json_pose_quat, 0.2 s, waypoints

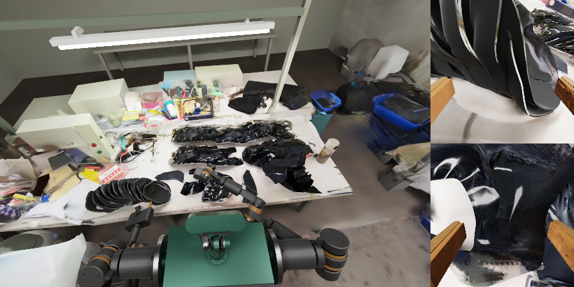R 532 86 59, 25 26 -93, -18 -94 -31, 59. L 358 430 90, 94 1 -35, 13 -94 33, 72. Camera -128 -4 1213, 65 -1 -76, -4 -100 -2
{"right": {"position": [0.532, 0.086, 0.059], "rotation": [0.145, -0.978, 0.106, -0.111], "gripper": 0.059}, "left": {"position": [0.358, 0.430, 0.090], "rotation": [0.097, 0.808, 0.150, 0.562], "gripper": 0.072}}

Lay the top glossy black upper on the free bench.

{"right": {"position": [0.531, 0.089, 0.056], "rotation": [0.152, -0.976, 0.107, -0.113], "gripper": 0.057}, "left": {"position": [0.358, 0.431, 0.090]}}
